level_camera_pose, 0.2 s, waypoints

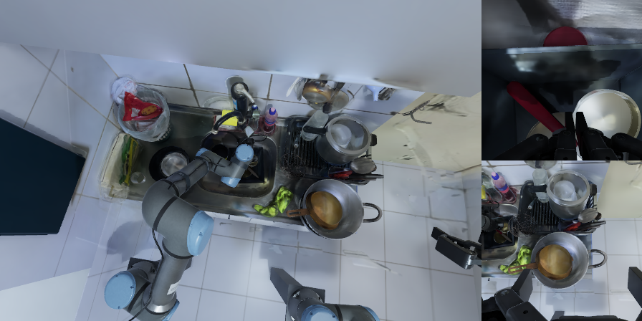R 437 508 1, 5 87 49, 99 1 -12, 88. L 31 1264 390, 5 98 19, 100 -4 -2, 5. Camera 1312, 0 96 29, 100 0 0
R609627250505587549599501488088 L508816348505598519600496498005

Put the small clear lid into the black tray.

L508819348505598519600496498022
